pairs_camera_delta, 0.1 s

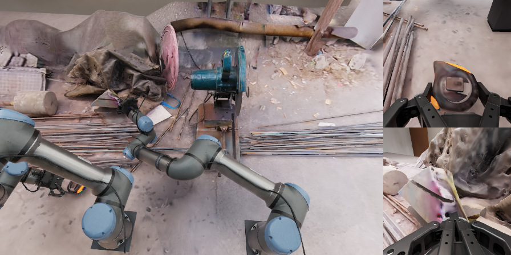R -439 -155 1307, -65 -47 60, 74 -55 39, 0. L -623 312 1122, 75 39 54, -4 83 -55, 76. Camera 1173, 3 -55 -83

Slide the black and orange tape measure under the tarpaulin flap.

R: position x=+0 y=+0 z=+0 rotation rx=+0.1 ry=+0.0 rz=+0.0 grip=-1 | L: position x=+8 y=-68 z=-25 rotation rx=-0.2 ry=-4.4 rz=-4.7 grip=-40
